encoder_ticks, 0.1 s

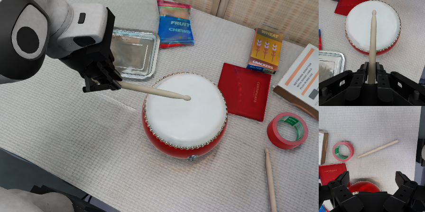R joints 0 -41 -1 -153 0 113 45, 337 -258 312, 2 1 -100, -100 3 -2, 85. L joints 3 -43 -1 -165 -29 126 43, 335 188 260, 14 -37 -92, -94 -34 0, 14. Camera 106 -24 783, 37 16 -91, 41 -91 0
2046,1586,2037,313,2045,3337,2563,85,2081,1564,2033,176,1721,3484,2539,14

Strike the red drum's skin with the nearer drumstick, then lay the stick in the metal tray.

2046,1586,2037,313,2045,3337,2563,85,2074,1595,2036,163,1708,3524,2560,0
